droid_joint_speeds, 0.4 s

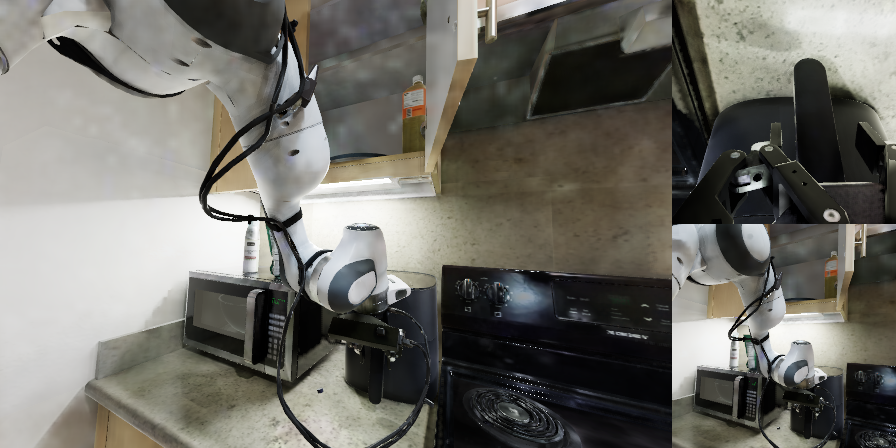R joints -17 22 6 -122 13 168 -21, 665 -133 121, 41 -1 -91, 3 100 1, 61. Camera 74 -257 399, 92 37 8, 37 -93 3

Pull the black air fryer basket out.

[0.00, 0.06, 0.00, 0.04, -0.01, 0.02, 0.00, 0.30]
